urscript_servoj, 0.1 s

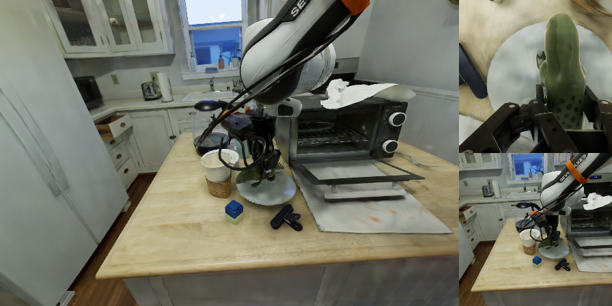R joints 18 35 -12 -100 8 135 111, 658 87 67, 0 -1 -100, 95 -31 0, 42. Camera 379 407 350, 71 -53 -46, -63 -77 -7
servoj([0.3157, 0.6115, -0.2091, -1.7520, 0.1436, 2.3480, 1.9446])
rq_move(133)

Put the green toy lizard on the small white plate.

servoj([0.3133, 0.6178, -0.2049, -1.7642, 0.1465, 2.3660, 1.9391])
rq_move(249)
